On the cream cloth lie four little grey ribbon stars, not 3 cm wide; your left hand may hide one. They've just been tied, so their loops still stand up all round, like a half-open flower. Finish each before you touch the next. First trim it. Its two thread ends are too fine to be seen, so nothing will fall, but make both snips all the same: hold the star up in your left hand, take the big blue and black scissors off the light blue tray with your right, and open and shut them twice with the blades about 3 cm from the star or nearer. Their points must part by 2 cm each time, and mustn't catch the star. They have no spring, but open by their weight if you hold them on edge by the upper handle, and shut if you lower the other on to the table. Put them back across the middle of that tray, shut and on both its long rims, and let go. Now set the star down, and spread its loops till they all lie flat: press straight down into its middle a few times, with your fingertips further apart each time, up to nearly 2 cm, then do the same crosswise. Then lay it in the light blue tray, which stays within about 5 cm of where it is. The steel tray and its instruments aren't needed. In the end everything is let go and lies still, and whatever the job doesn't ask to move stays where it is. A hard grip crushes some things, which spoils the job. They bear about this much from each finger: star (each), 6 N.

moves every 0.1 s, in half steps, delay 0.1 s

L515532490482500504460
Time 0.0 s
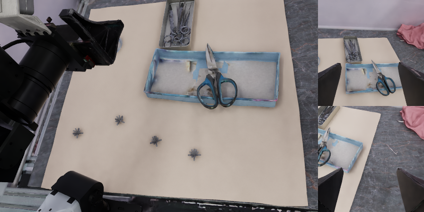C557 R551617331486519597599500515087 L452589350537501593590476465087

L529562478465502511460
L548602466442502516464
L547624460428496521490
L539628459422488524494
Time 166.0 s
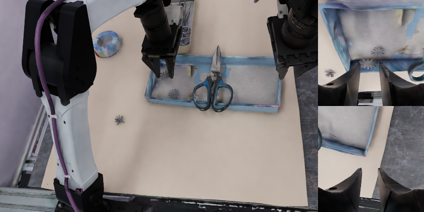C557 R532646349494595531600506501028 L466663373498600499597501477028

L493564491
L493562489
L495548491
L495536491
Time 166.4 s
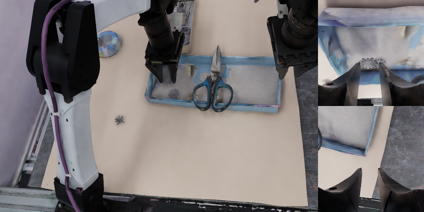C557 R532646349494595531600506501028 L466670373498600499597501477028

L493526491
L493520489
L492520485
L490518483
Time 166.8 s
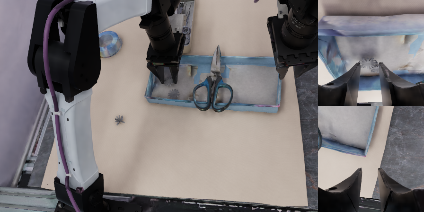C557 R532646349494595531600506501028 L466671374499600500597501477028

L490518483494500503500
L489518481494500503500
L490514485
L495508493
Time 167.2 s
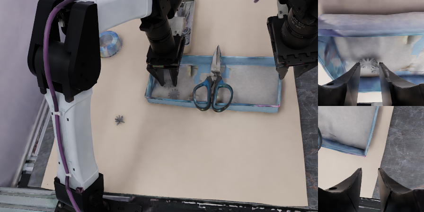C557 R532646349494595531600506501028 L466673372498600499597501477028

hold
hold
hold
hold
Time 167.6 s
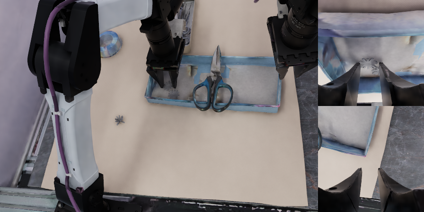C557 R532646349494595531600506501028 L465673372498600498597502477028

hold
L498500498498500500506
L498500498498500500506
L498500498500500500505
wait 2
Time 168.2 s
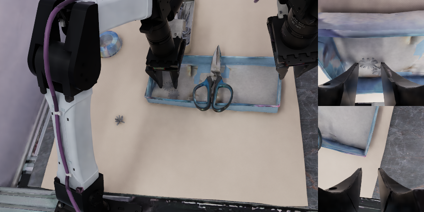C557 R532646349494595531600506501028 L465673372498600498597502477033

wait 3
L498464498
L498430498
R476492505 L476390489504506499500
R455482510 L457352481512510498500
R416490519 L421362466524522495507
R387508519 L389390450532532496507
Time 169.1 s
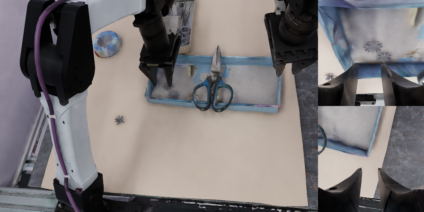C557 R529643351493594533600507502028 L462664370498600498597502476034

R379534514494500497500 L366454431530538500505
R382548511491502493500 L365502439533542502500
R409552510493504493500 L395530471532540500500
R431550509495506495500 L423538496532538500500
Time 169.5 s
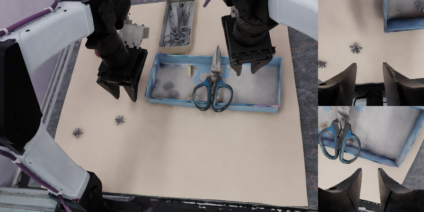C557 R509646356490594532600508505028 L441658354499600507594503465039

R467552498493506491500 L464534519522530499500
R490552497491506491500 L489536526510522499500
R501546496491504491500 L503528526502516500500
R503542494491502491500 L505526520496510501500
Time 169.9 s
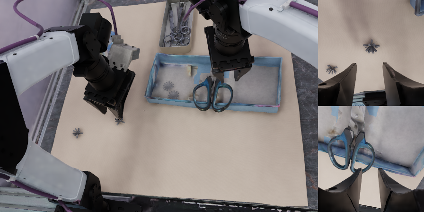C557 R503653356493595529600507504028 L432665351500599511589505455039

R501528494495502493500 L506516513498508500500
R501520496497502492500 L506504515502506498500
R501514496497502494500 L506496517506504497500
R501512496497502494500 L506494515506504497500
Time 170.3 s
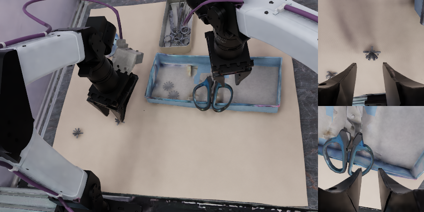C557 R503656356494596528600505504028 L432668351499600508588504453039

R501512496497502494500 L506494515506504497500
R499512496 L506494513504504498500
R499512496 L506494513
R499508496 L506494511
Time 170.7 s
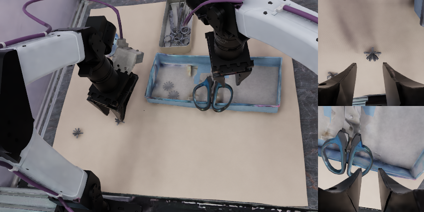C557 R503656356495596527600504503028 L432668351499600508588505453039

R498502496 L506494511
L506494511
L505494509
L503496508
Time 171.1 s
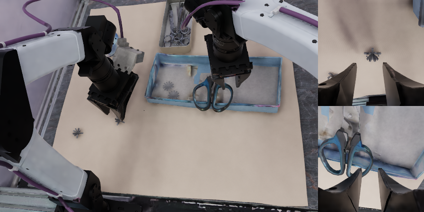C557 R503658356497596526600502503028 L433668352500600509588504452039

L502498504
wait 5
R500510500498498498500 L504502501
R502520502496496497500 L508502503
R502532500493496495500 L508504503498500500500
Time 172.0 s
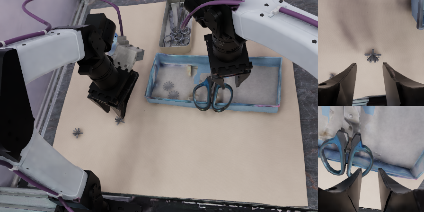C557 R503658356497596526600502503028 L433668353500600509588504452039

R505540495491498495500 L506504501
R507538493491498495500 L504506499498498500500
R507532493491498495500 L503506496
R505526493494498497500 L503506496496498501500
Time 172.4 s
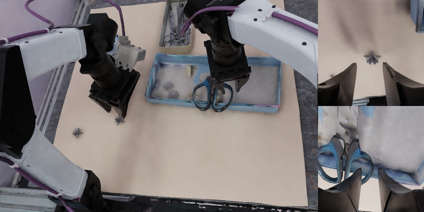C557 R503663356499597523600500502028 L433668353500600508587504451039

R505524493494498497500 L503506496
R505512495 L501508494
R504506498 L501506494496498501500
R504504498 L501514492492498501500
